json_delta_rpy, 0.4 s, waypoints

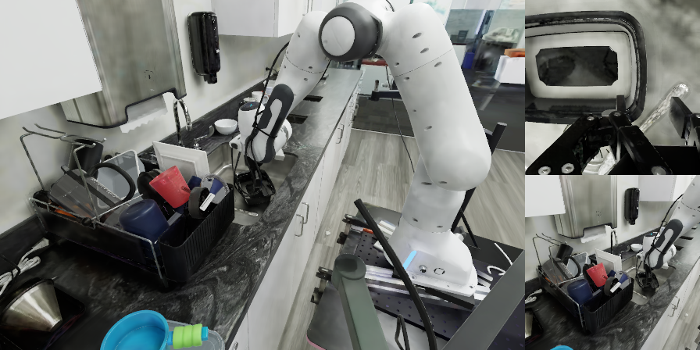R 573 -131 121, 6 -17 -98, -64 75 -17, 46. Camera 94 670 741, 42 -74 -53, -87 -49 0

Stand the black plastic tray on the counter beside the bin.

{"arm": {"position": {"x": -16.1, "y": -12.5, "z": 11.2}, "rotation": {"roll": -3.6, "pitch": -2.7, "yaw": 5.3}, "grip": 0.53}}
